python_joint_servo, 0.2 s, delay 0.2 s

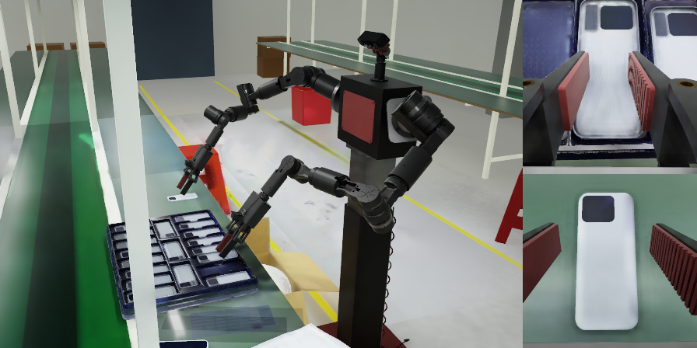R joints -75 40 82 -103 42 70 45, 647 -394 39, 57 1 -82, 0 -100 -1, 68. L joints 41 66 -38 -90 -18 77 -77, 641 251 67, 64 -1 -77, -1 -100 1, 32. Camera 1025 1675 871, -32 -88 -34, -94 34 0
right.servo_j([-1.312, 0.707, 1.435, -1.803, 0.734, 1.225, 0.789])
right.gripper.move(0.068)
left.servo_j([0.718, 1.153, -0.665, -1.570, -0.316, 1.351, -1.336])
left.gripper.move(0.032)

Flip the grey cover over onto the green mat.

right.servo_j([-1.292, 0.669, 1.442, -1.828, 0.773, 1.259, 0.797])
right.gripper.move(0.070)
left.servo_j([0.698, 1.141, -0.677, -1.603, -0.331, 1.389, -1.326])
left.gripper.move(0.037)
